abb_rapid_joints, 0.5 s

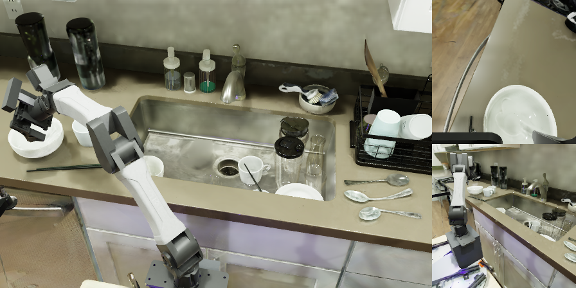R joints 56 136 129 -35 -25 -43, 313 536 141, 3 80 -60, 93 19 30, 74. Camera -551 -181 993, 72 14 -68, 19 -98 0
MoveAbsJ [55.6,136.3,129.1,-34.7,-25.1,-43.3], vmax, fine, tool0;
g_MoveTo 74.0;

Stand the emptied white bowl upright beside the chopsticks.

MoveAbsJ [55.2,134.7,127.5,-34.8,-26.0,-44.0], vmax, fine, tool0;
